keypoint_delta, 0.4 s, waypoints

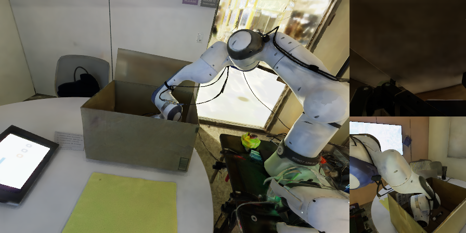R -178 488 568, -78 4 -63, -17 -97 15, 86. Camera 628, 8 52 85, 99 -15 0

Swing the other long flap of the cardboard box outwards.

R503484529489490508510494494
